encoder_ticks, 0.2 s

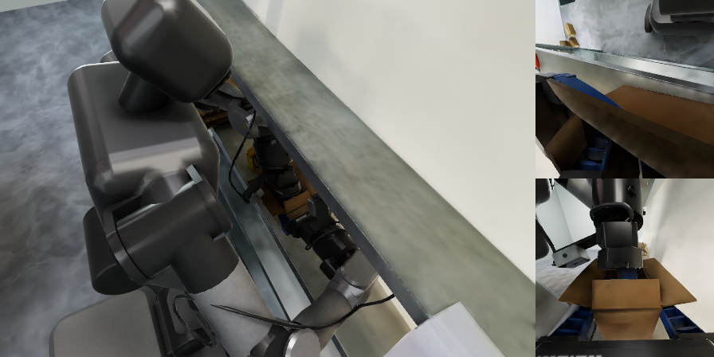R joints -19 -42 24 -81 53 -75 -12, 291 -43 82, -10 98 -14, 99 10 0, 82. L joints -50 36 -54 -119 -124 -74 1, 292 -49 48, 7 -47 -88, -14 87 -48, 31. Camera 0 -501 825, 28 58 -77, 90 -43 0
1828,1574,2325,1125,2655,1191,1911,82,1480,2457,1430,694,635,1204,2064,31

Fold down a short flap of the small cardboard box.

1828,1574,2325,1125,2655,1191,1911,68,1477,2489,1428,673,648,1235,2067,30
